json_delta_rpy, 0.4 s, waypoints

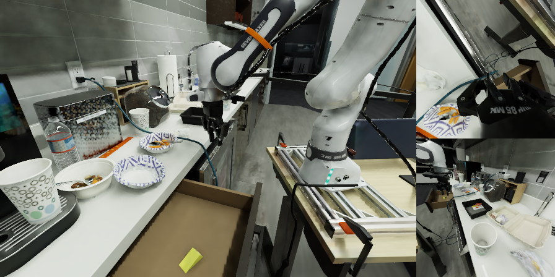R 389 -65 42, -9 -3 -100, -60 80 3, 44. Camera 426 613 377, -1 -90 -43, -100 1 0

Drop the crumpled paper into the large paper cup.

{"arm": {"position": {"x": -8.6, "y": -168.4, "z": 36.9}, "rotation": {"roll": -0.1, "pitch": -2.9, "yaw": -0.2}, "grip": 0.49}}
